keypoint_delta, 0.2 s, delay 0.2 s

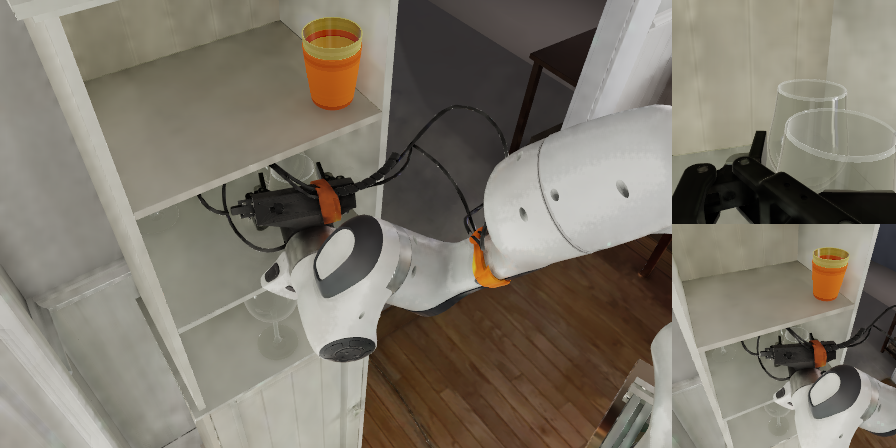R -74 638 687, -26 5 97, 97 -1 26, 88. Camera 981, 0 74 67, 100 0 0

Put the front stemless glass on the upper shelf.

R501500500544500512458500489
